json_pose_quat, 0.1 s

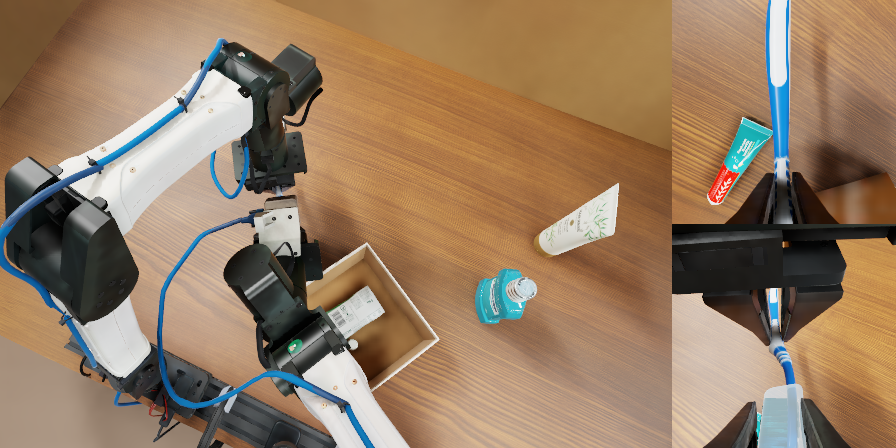R 285 130 151, 72 44 -54, 53 -85 1, 22. L 345 173 122, -9 -5 -99, 58 -82 -1, 10. Camera 146 -21 778, 26 12 -96, 42 -91 0
{"right": {"position": [0.285, 0.130, 0.151], "rotation": [0.128, -0.844, -0.244, -0.461], "gripper": 0.022}, "left": {"position": [0.345, 0.173, 0.122], "rotation": [0.009, 0.952, 0.303, -0.050], "gripper": 0.010}}

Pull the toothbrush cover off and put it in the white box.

{"right": {"position": [0.282, 0.129, 0.145], "rotation": [0.127, -0.845, -0.249, -0.456], "gripper": 0.012}, "left": {"position": [0.345, 0.171, 0.122], "rotation": [0.016, 0.951, 0.303, -0.053], "gripper": 0.004}}
